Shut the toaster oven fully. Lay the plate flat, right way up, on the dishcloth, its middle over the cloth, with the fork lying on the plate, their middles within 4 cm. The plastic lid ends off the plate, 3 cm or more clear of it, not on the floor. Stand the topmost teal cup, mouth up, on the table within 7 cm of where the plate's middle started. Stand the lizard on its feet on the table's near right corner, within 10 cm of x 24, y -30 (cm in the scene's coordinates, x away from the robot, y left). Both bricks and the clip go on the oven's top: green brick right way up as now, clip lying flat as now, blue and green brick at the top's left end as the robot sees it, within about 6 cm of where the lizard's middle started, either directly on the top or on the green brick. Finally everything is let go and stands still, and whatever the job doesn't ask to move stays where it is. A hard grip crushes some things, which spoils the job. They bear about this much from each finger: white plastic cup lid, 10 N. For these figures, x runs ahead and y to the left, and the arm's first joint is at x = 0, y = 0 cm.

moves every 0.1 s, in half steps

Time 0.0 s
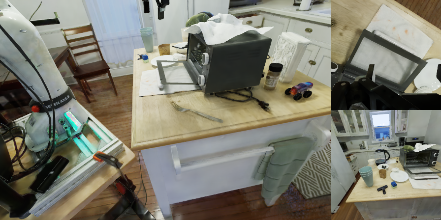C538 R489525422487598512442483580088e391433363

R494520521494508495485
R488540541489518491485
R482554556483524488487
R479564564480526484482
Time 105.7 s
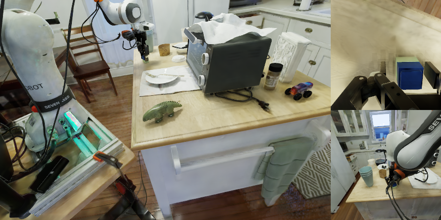C538 R460595508500600499451501587059e420457424

R507512513
R507510515
R507508513
R505508511
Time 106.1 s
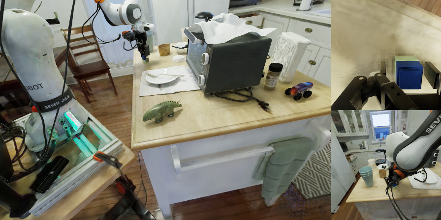C538 R460596509500600499450501586059e420458425

R503506506
R500502504
hold
R494498501
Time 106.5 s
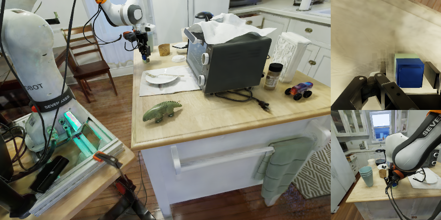C538 R461597510500600500449500586059e421459426

R494496499
R496498500
R496498498
R498498498
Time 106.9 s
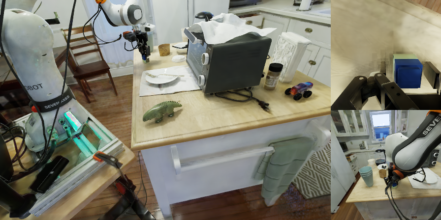C538 R461597510500600500449500586059e421459426

R498498498
R498498498
R498498498
R498498498500500500460
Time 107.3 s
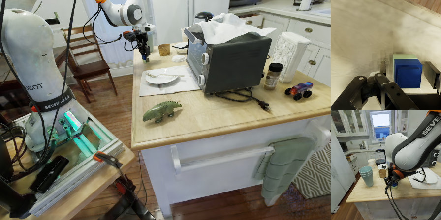C538 R461597510500600500450500586059e421459426

R498498498500500500460
R498498498500500500460
R498498498500500500460
R498498498500500500463
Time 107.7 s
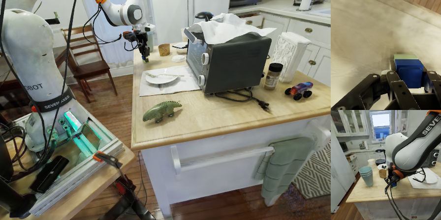C538 R461597510499600500450500586032e421459426

R498498498500500500468
R498498498500500500468
R498498498500500500468
R498498498
R498498498
R498498496
hold
R505454494
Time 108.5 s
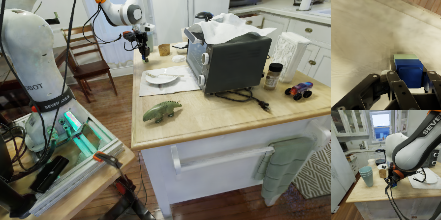C538 R460597510499600500450500586032e421459426

R509410495
R536382480498506500490
R558368462496510500490
R582374446496514500490
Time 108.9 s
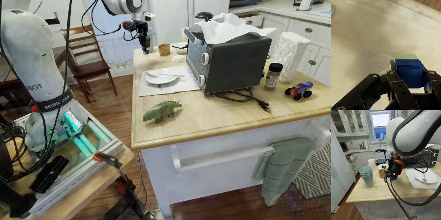C538 R466581509500600501452499588032e419452419

R597384438496516500490
R599394436496516502490
R599398440496518502490
R598398446496518502490
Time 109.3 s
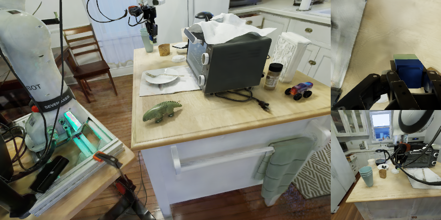C538 R479566500501600501459499591032e419447410

R600396452496518502490
R599394454496516502490
R601394454496516502490
R605400455498516502490
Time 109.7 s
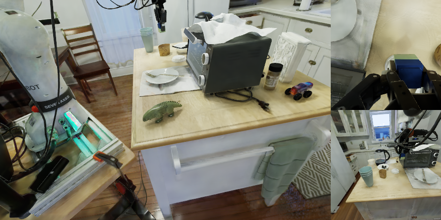C538 R493550492501600501467499594032e420444405

R607404453498518502490
R603426456496516502490
R598446462496514504490
R590462469496512504490
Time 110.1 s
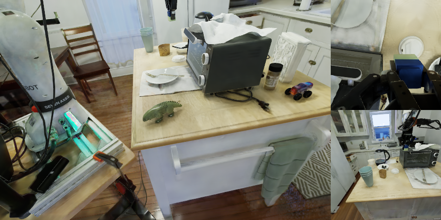C538 R509535483501600502475498597032e422444402

R593482472496512504490
R597494472494512501490
R604502471494512501490
R606508471494512501490
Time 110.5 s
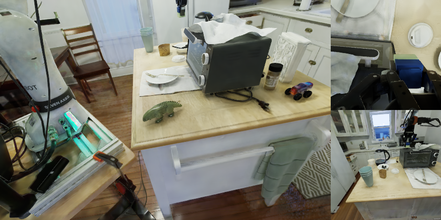C538 R519532478501600502480498598032e426446402

R608512471496512502490
R603514473496512502490
R584514481494510501490
R566526489494508501490
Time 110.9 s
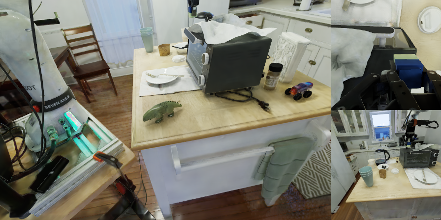C538 R532533472501600502486498599032e433450404

R551536497494508501490
R540542500494508501490
R538542498496508502490
R536538498496508500490
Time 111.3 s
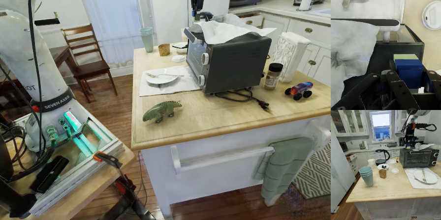C538 R537538470499600501489499599032e436453406

R536530500496508500490
R532522503496506498490
R529520507496506498490
R525522507496504498490
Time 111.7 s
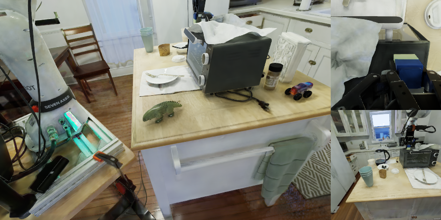C538 R538540469498600501490499599032e438455407

R523526506498504498490
R523530506498504496490
R523526506498504496490
R522522504498504496490
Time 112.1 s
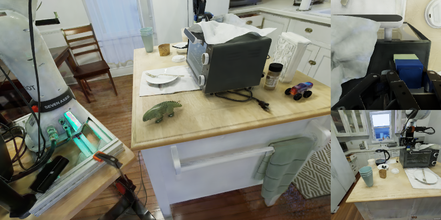C538 R538542470498600501490499599032e438455407

R520516504
R518514502
R518512502
R518512502
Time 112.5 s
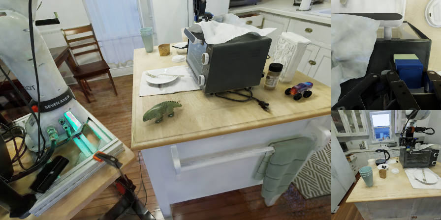C538 R539543470499600501490499599032e439456407

R516512502
R512508503
R510504505
R505498507
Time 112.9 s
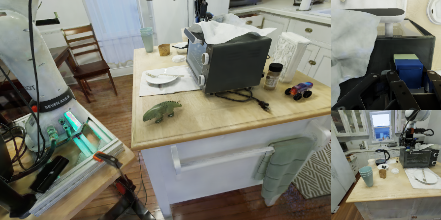C538 R540545470500600501491499600032e440457408

R504496504
hold
hold
R498500496
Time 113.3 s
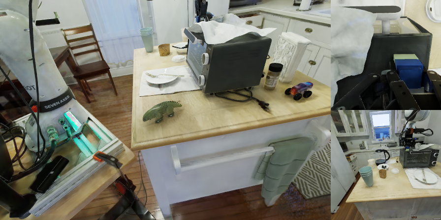C538 R541544471500600501492499600032e440457409

R496500496
R496500496
R496500498
R496500498
R496500498
R496500498
R496500498498500502520
R496500498498500502520
R498498498498500500520
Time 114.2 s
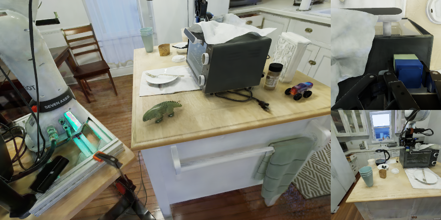C538 R541544470500600500492500600043e440457409

R502498500498500500513
hold
hold
hold
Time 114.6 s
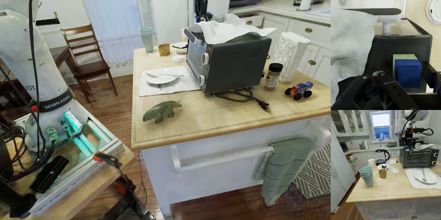C538 R541544471500600500492500600052e440457409

hold
hold
hold
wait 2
R498454500
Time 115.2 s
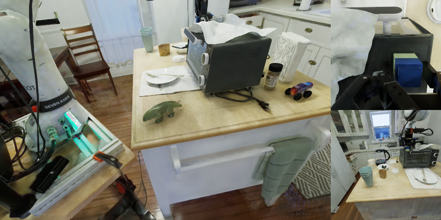C538 R541544470500600499492501600052e440458409

R498408500
R480402520502500500500
R460414540504498498500
R458448536
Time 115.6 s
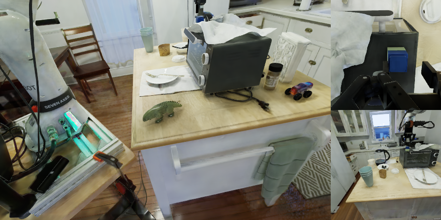C538 R539532474500600500491500600052e439457409

R445484545
R439506550504498502500
R430518555
R444514540
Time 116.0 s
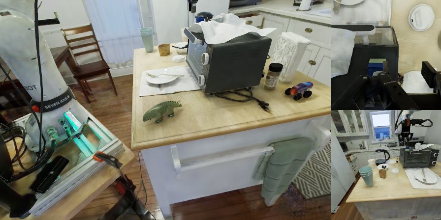C538 R532532482499600499490500600052e436456411

R441512546506498501494
R440512550508498499494
R431514559510498499500
R443510544508498499500
